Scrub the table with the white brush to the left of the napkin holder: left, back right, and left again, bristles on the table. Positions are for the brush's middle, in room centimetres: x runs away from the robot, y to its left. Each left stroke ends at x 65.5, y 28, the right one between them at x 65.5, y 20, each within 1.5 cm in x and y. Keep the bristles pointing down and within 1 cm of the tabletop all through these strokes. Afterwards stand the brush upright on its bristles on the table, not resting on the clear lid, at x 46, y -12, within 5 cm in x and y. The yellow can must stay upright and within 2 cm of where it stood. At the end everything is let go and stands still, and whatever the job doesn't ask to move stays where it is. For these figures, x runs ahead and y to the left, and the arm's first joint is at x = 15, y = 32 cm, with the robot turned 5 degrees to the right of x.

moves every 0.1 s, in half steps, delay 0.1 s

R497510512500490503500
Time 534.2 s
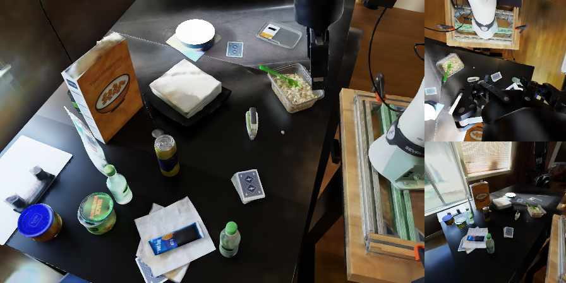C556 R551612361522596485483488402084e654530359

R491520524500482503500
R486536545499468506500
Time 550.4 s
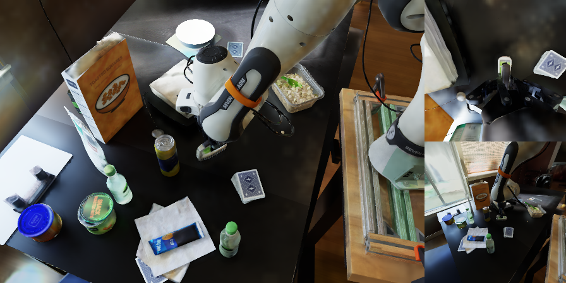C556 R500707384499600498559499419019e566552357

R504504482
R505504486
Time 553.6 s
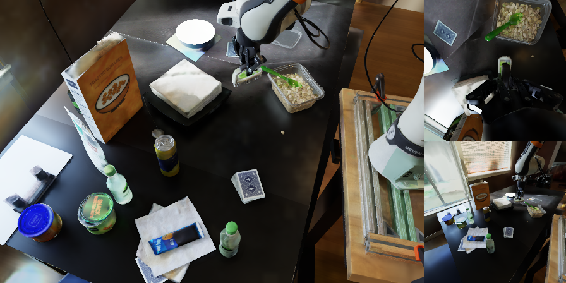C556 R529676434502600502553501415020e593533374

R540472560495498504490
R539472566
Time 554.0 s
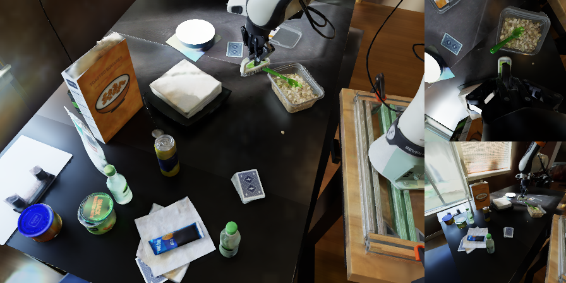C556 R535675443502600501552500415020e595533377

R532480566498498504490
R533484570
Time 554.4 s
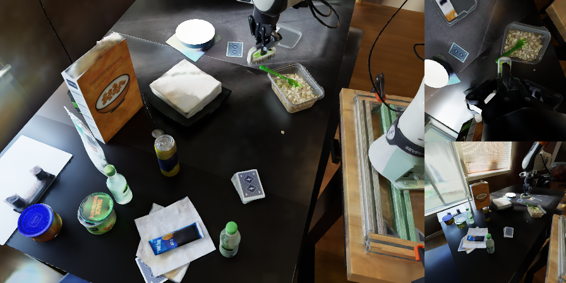C556 R541672453502600501552500415020e596533380

R528502571
R529510576
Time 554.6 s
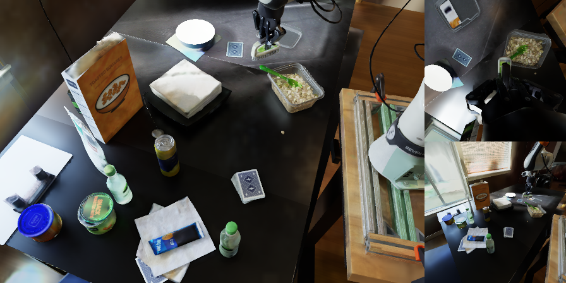C556 R545672458501600501551501414020e596533381

R532516583497500502490
R524514569
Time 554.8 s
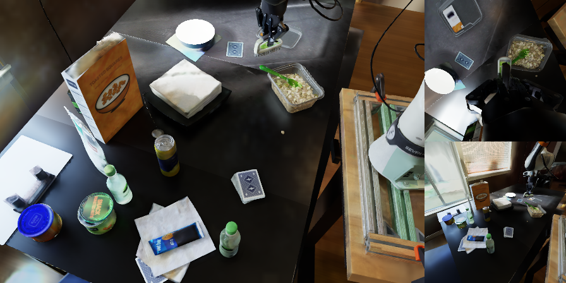C556 R547672463501600501551501414020e595534383

R520528567
R517542567
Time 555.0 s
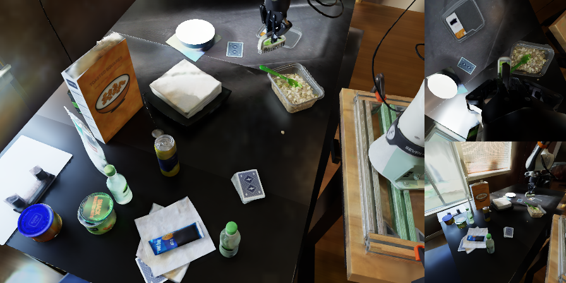C556 R551674468502600501550500414020e593536385

R521554572
R515544561
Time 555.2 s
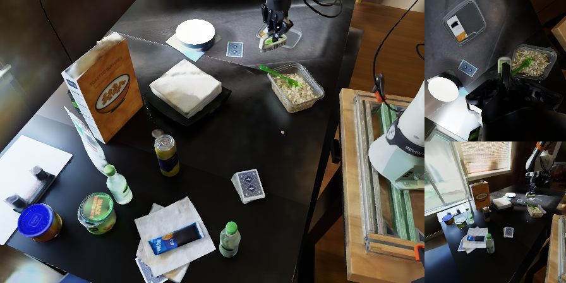C556 R552675471502600501550500414020e591537387

R511558554
R505570546
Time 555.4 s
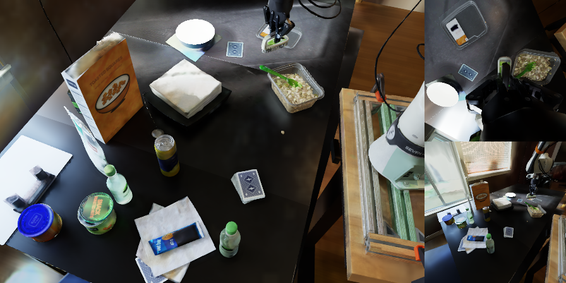C556 R555680475503600500550498414020e587540391

R502584546502500506490
R501568542
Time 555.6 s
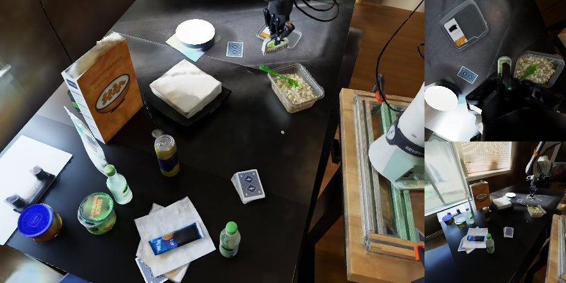C556 R556685477502600499550498414020e585543394

R499568536
R496562531504498505490
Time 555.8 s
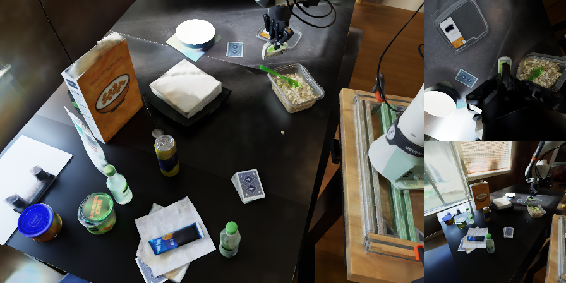C556 R557691478503600499550497413020e582547397

R492558526503498508490
R492552526503498508490
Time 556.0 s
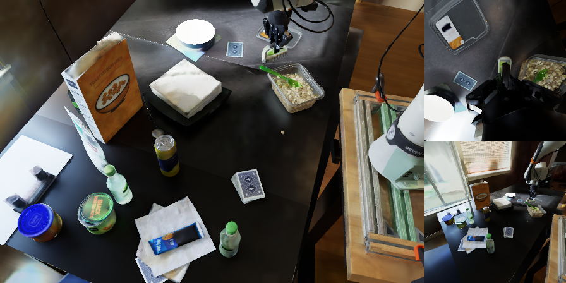C556 R557694479503600498550497413020e581549398

R494544525505498506490
R495534526505498506490
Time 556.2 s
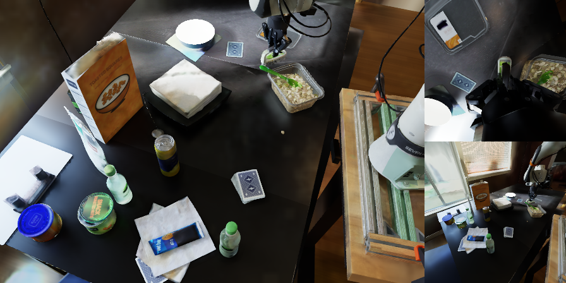C556 R557699479503600498550497413020e579552401

R494526525505498506490
R494516522505500506490
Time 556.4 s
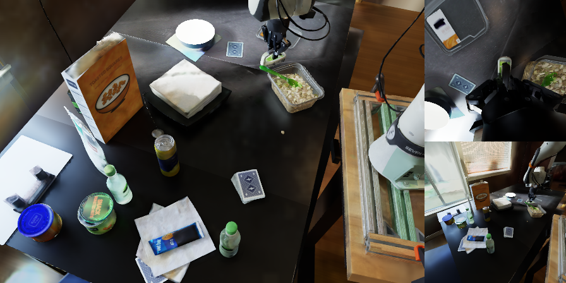C556 R557702479503600498550497414020e578554402

R494514522503500508490
R494514522503500508490
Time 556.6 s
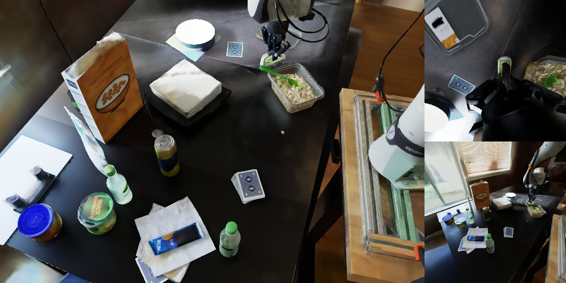C556 R557703480503600498550497414020e577555403

R494516522503498508490
R496520521505498506490
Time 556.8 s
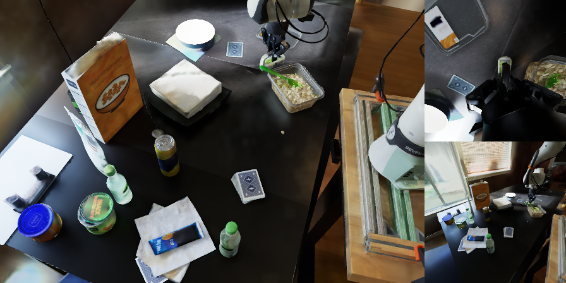C556 R557704480503600498550497414020e577555403

R496516521504498505490
R496510521504500505490
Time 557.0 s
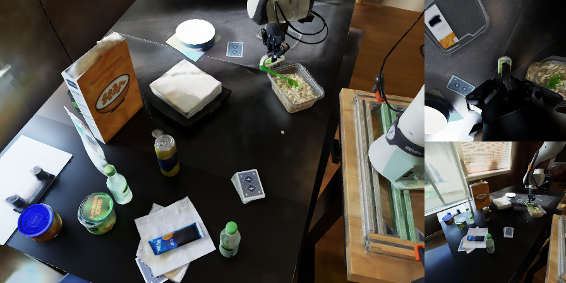C556 R557706480503600498550497414020e577556404

R496504521505500506490
R494500519505500506490
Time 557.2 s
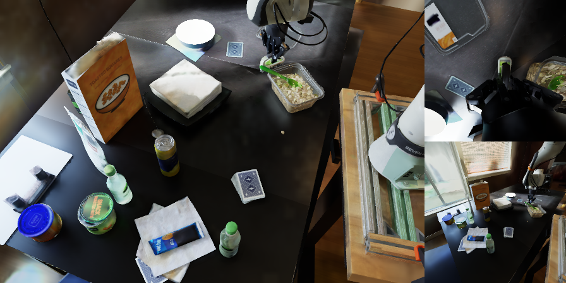C556 R557706480503600498551497414020e577557404

R496502518505500506490
R496502518505500506490
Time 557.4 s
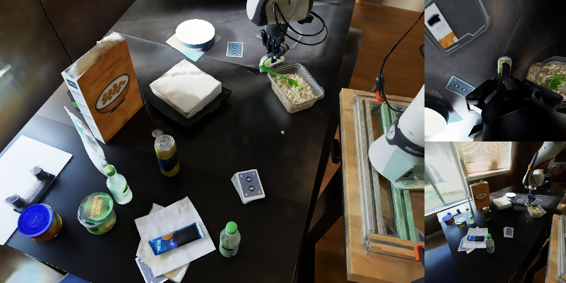C556 R557706480503600498550497414020e577557404

R498502517
R498500511
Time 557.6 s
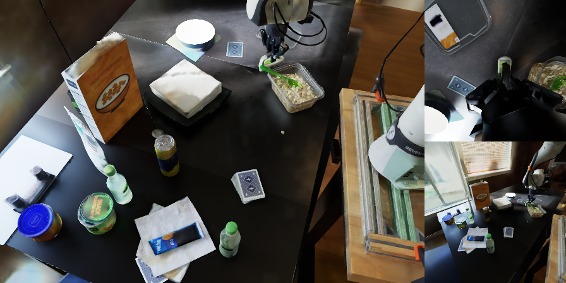C556 R556707481501600499550499414020e577557405

R499500506
hold
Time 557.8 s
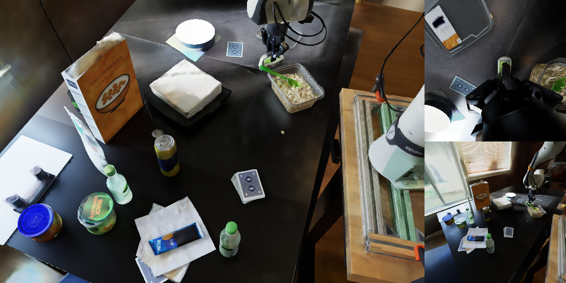C556 R557707482500600500550500414020e577557405

hold
hold
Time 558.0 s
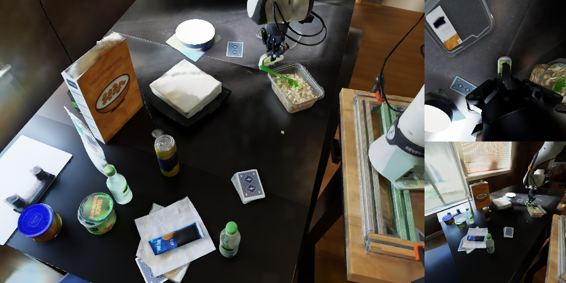C556 R556707482500600500550500414020e577557406

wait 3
R500500497499500498531
R500500497499500498531
